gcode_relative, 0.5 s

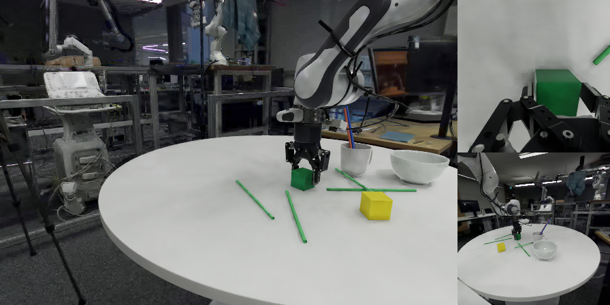R 633 13 26, -1 0 -100, -100 -8 1, 66. Camera 95 624 319, 81 -52 -26, -54 -84 0

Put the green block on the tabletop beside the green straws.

G91 G1 X0.2 Y0.6 Z63.9 A0.1 B-0.1 C-0.1 S87.6
